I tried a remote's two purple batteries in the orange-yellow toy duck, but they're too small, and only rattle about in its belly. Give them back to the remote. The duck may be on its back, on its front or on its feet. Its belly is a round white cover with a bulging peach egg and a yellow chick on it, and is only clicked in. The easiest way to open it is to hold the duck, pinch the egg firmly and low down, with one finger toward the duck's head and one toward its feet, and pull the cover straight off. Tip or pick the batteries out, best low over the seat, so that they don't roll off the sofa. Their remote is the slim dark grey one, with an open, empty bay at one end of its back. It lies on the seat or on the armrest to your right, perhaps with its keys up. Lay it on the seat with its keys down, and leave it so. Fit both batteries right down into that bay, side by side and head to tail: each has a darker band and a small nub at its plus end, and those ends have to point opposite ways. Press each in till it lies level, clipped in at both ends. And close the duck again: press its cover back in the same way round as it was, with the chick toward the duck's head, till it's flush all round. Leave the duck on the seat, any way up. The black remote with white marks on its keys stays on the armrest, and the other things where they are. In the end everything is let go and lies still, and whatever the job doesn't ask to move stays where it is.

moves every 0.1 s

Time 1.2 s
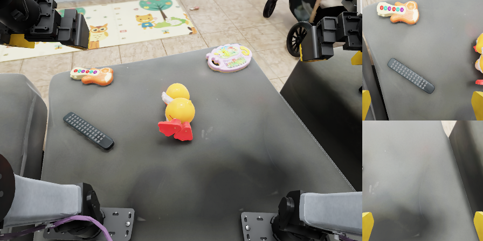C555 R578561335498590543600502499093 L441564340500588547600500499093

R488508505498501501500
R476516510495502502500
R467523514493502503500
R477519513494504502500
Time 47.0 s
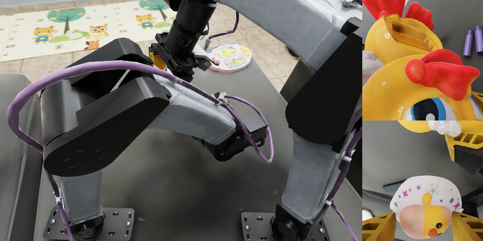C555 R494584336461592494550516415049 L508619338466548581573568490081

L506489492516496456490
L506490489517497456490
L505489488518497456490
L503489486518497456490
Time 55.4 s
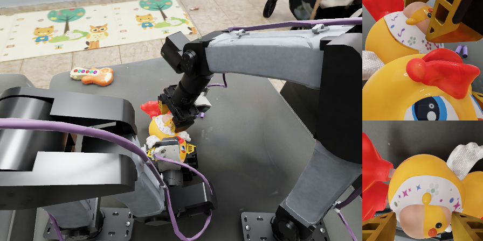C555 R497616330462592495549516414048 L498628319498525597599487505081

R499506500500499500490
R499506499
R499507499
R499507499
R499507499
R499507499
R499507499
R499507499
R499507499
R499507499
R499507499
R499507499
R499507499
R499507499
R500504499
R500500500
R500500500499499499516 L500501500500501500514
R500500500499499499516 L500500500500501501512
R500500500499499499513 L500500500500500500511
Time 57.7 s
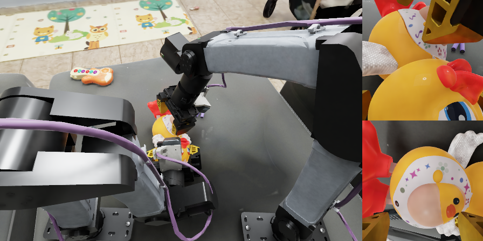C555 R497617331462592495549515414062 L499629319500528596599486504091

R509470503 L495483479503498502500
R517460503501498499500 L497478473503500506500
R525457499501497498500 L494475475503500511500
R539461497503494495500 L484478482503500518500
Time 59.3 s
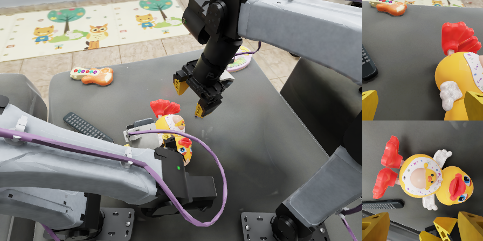C555 R510598332469595498561519423062 L479611314473545585594496533078

R500502501 L451503510484482499493
R500502501 L454506510484483498495
R500502501 L458512509483483497493
R499502500 L463515510484484495495
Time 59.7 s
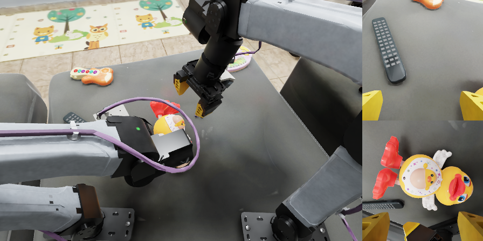C555 R511598332469595498560519423062 L463612319457557570583495556069

R499502500 L466519511484485494494
R499502500 L468522511485486491500
L472523512486488490493
L479523511488490490495
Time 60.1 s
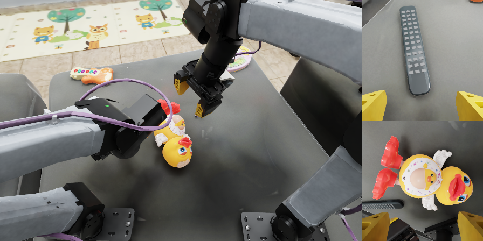C555 R511598332469595498560519423062 L451617321448568552569498572062

L486520511490493491500
L491519510492496492495
L492517509493497493495
L494514508495498494500
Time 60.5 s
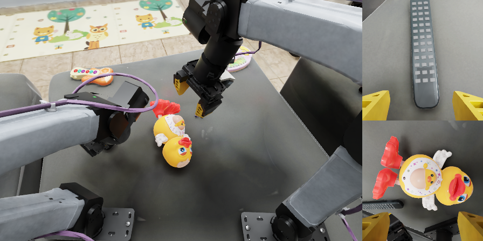C555 R511598332469595498560519423062 L444623324448576540561500579056

L496512506495498495500
L497511505496498496500
L497510505497498496500
L496508506498498496500
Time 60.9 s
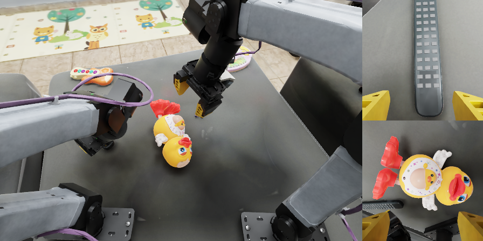C555 R511598332469595498560519423062 L442626324449578535558502581056

L496508506498497496500
L497507505498498496500
L500505504498499497500
L502502505499500497500
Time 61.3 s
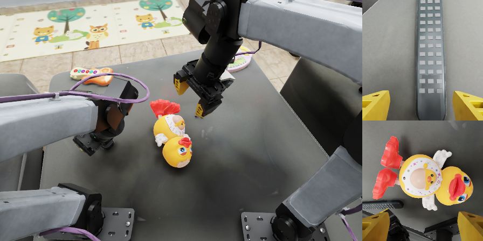C555 R511598332469595498560519423062 L440627325449580532556502583056

L502501504
L502500505
L502500505
L502499505
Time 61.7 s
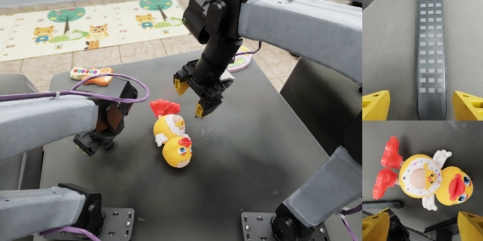C555 R511598332469595498560519423062 L440628324450581531556503583056

L502498505
L502497505
L501498504
L500499502
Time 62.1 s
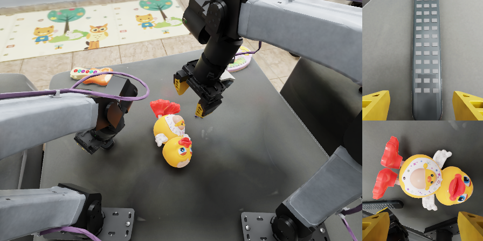C555 R511598332469595498560519423062 L441628326451581532556501583056

hold
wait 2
L495508506
L491516511
L492515511
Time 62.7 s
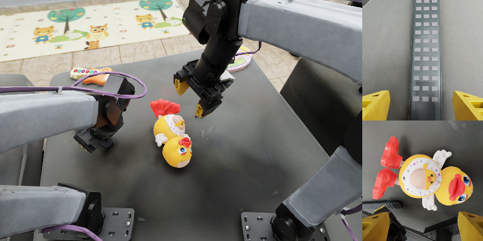C555 R511598332469595498560518423062 L439630328450581531555502584056

L493517510
L494517507
L493517503
L494518500
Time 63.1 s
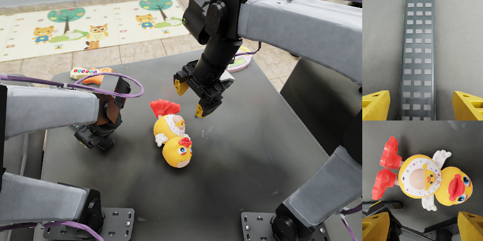C555 R511598332469595498560518422062 L437633332450581532555501584056

L495516499
L495516498
L496513495
L496513495
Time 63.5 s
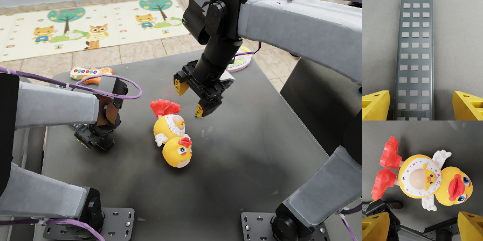C555 R511598332469595498560518422062 L435635334451580533555500583056

L496513495
L495515494
L496515494
L497512493
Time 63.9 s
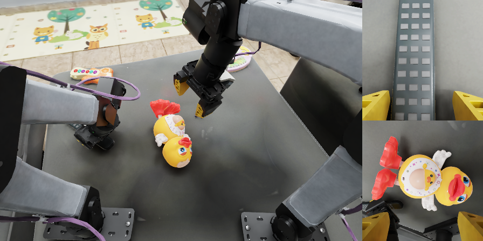C555 R511598332469595498560518422062 L434637334451580533555500583056

L499510493
L499508492
L500508491
L500508491
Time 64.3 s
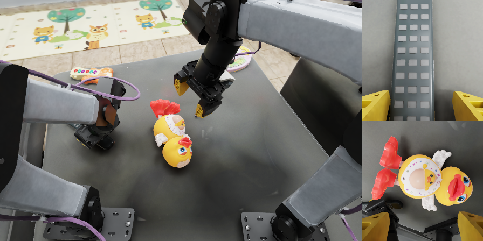C555 R511598332469595498560518422062 L434637335451580533556500583056

L500508490
L500507492
L500504495
L500502498
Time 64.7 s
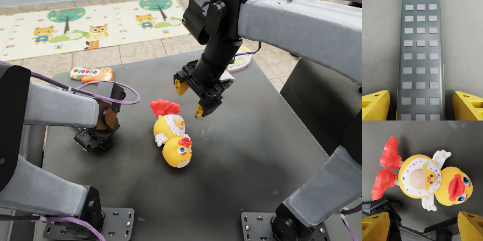C555 R511598332469595498560518422062 L434639333451581532556501583056

hold
hold
L500501499500500500460
L500501499500500500460
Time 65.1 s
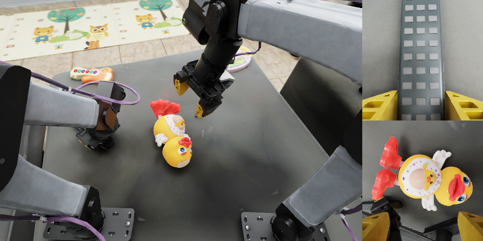C555 R511598332469595498560518422062 L434639333451581533556501583039

L500501498499500500462
L500500498499500500461
L500500498499500500461
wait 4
L500485499
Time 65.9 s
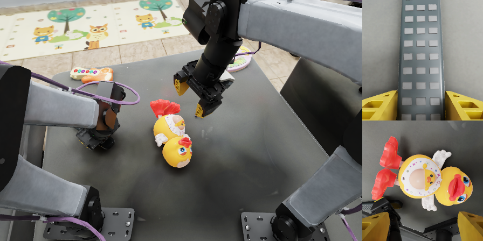C555 R511598332469595498560518422062 L434639333451581533556501583039

L500470500
L500462501
L504454511505499495490
L508452516508498491490
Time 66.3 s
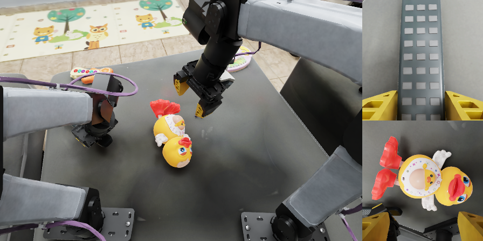C555 R511598332469595498560518422062 L434633331452582530556502583039

L513459519510497485490
L517464522511496480490
L520470524512495476490
L523470527514495473490
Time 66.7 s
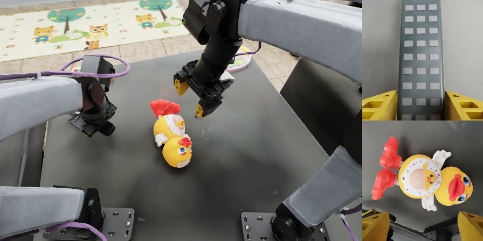C555 R511598332469595498560518422062 L439625336468588534553487584039

L525468530516495472490
L527466533517496471490
L527465535517496471490
L528464536517497470490
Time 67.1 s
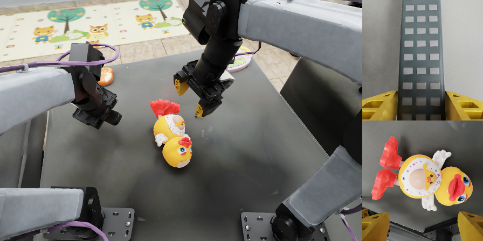C555 R511598332469595498560518422062 L446621341490591540544468584039

R496501513501501508500 L529463538517498470490
R492503525502502515500 L529462540518498470490
R488504536503502521500 L530462543518499469490
R483503541504500525500 L530462545518500469490
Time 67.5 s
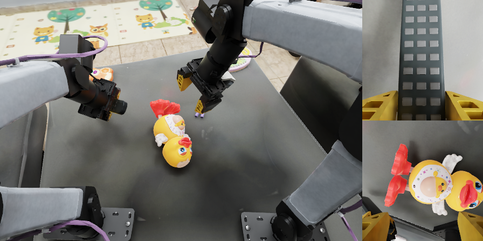C555 R511601339460591500554524419062 L454617346512588546530452583039

R478500542506497528500 L530462547518502469490
R476498542507496529500 L530460548518503469490
R475496542508496530500 L531459548519504469490
R475494543508495530500 L531457549519505468490
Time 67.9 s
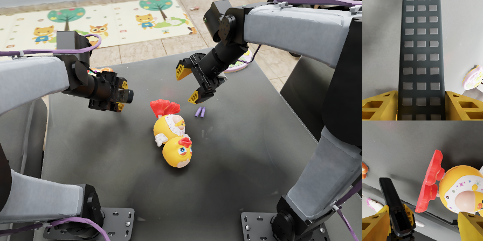C555 R507604350442581502546535419062 L461615352533580550518443580039

R475493543509495530500 L531457548518506468490
R476491545510495530500 L531456548518507468490
R476488546511494531500 L531455548518509469490
R476485547512494531500 L532454547518511469490
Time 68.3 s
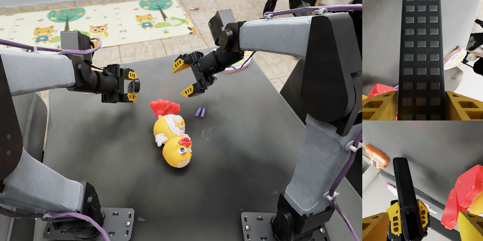C555 R502610363422562504535549420062 L470612362558563552501436577039

R477481547513494530500 L530454545518512471490
R479476544513494528500 L527455540517512474490
R482473539513495525500 L524457534516512477490
R486472527511495519500 L518460526515509484490
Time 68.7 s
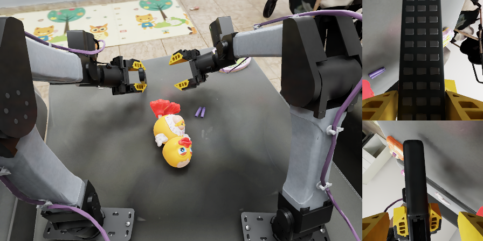C555 R497612374411545505525559424062 L476609370573547550491434575039

R489474522510496516500 L516462523514509486490
R490476520509496514500 L514464521514508488490
R491479521508496513500 L515467522513509488490
R493482520508496512500 L514470519512508490490
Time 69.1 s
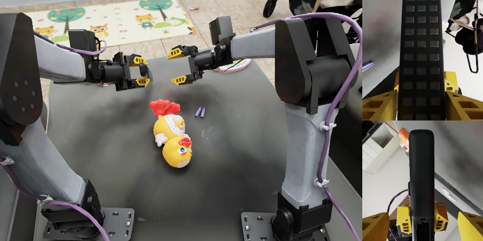C555 R495611379407536505521564426062 L479607373578539549487433573039

R494483517507496511500 L514470517512508490490
R494482516507497511500 L514469516512508491490
R494481515507497510500 L514470516512509491490
R494482516507497510500 L514471516512509492490
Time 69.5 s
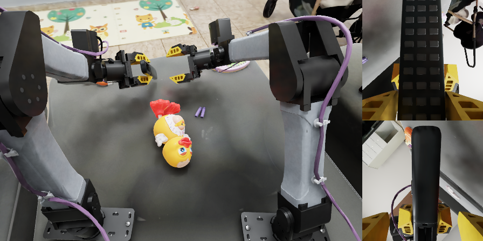C555 R493611382405530505517566427062 L480606375582533547486433573039

R496482513507497509500 L512472514512508493490
R497482510507497507500 L510473511512506495490
R498482507506497506500 L509473510511505496490
R498483506506497505500 L508474509511505496490
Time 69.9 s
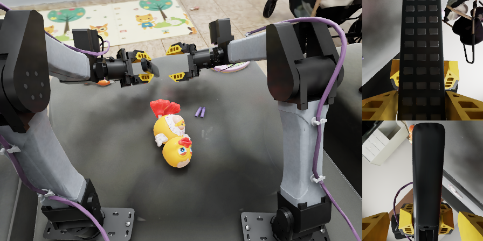C555 R493610383404527505516567427062 L481605376583531546485433572039

R498484506506497505500 L508476508510505497490
R498485506506497504500 L507476508510505497490
R499487505505498503500 L506479508509505497490
R500492503503499502500 L504485506507503498490
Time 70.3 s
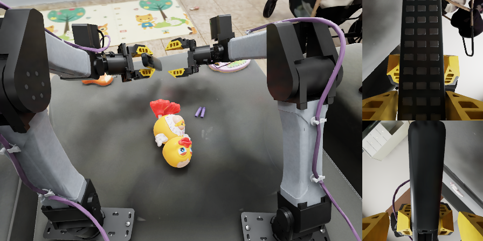C555 R492607385403524504515571431062 L483600378586526545486428568039

R500498500 L502493503504502499490
hold
hold
R500502499
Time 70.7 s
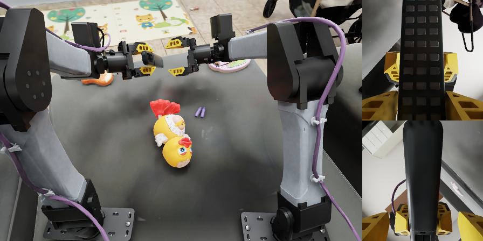C555 R492606385403523504514572432062 L484598378587524544486427567039

R500502499
R500502499
R500502499
R500502499
R500502499
R500502499
R491503501
R484504502
R483504504
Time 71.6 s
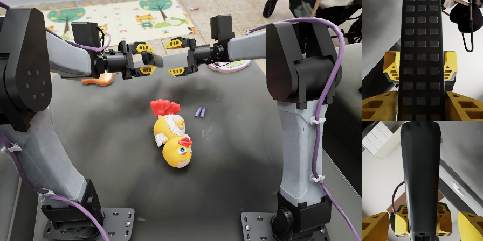C555 R492606385403523504514571431062 L483598378587524544486427567039

R480503504
R479499505
R481496506
R486494507503501500500
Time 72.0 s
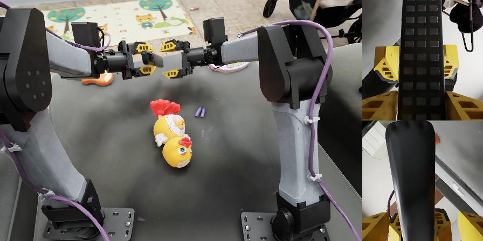C555 R487609385403523503515569429062 L483598378587524544486427567039

R488496507
R488497506
R486498505503502500500
R484498504
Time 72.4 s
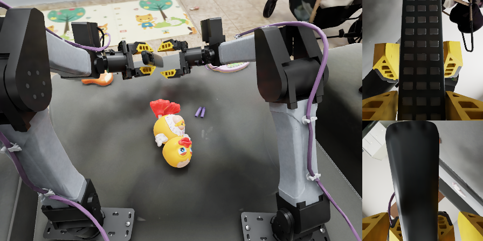C555 R485609385403523503514569429062 L483598378587524544486427567039

R486497505503501500500
R490498505
R493497505
R495496505503501499500
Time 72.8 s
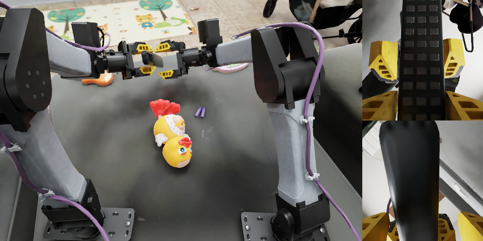C555 R483610385403523503514569429062 L483598378586524544486427567039

R495495505503501499500
R495495505503501499500
R495497503
R496501500
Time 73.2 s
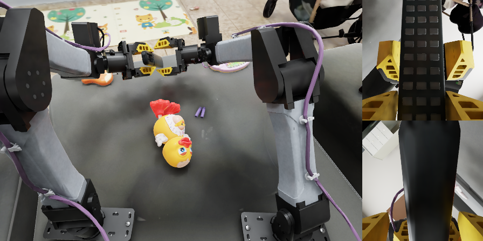C555 R482608387403523504513571431062 L483599378586524544486427567039

R498503499
R500503500
R501502500
hold
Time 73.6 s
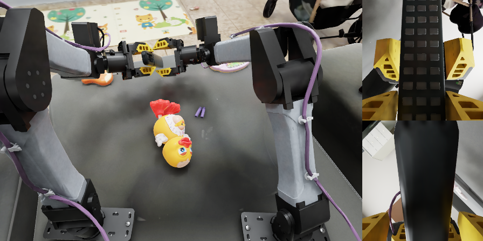C555 R482608387403523505514570430062 L483599378586524544486427567039

hold
hold
R501500500500500500460
R501499500500500500460
